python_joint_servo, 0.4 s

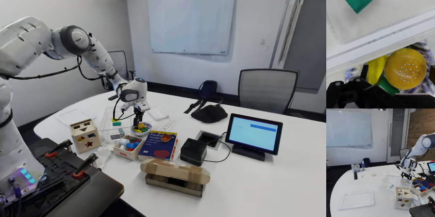R joints 12 61 -13 -91 40 147 39, 647 20 54, 0 18 -98, 94 34 7, 88. Camera -60 -638 660, 75 48 -45, 52 -85 -4
arm.servo_j([0.203, 1.067, -0.221, -1.594, 0.705, 2.560, 0.673])
arm.gripper.move(0.088)

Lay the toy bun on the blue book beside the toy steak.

arm.servo_j([0.178, 1.111, -0.197, -1.539, 0.714, 2.577, 0.665])
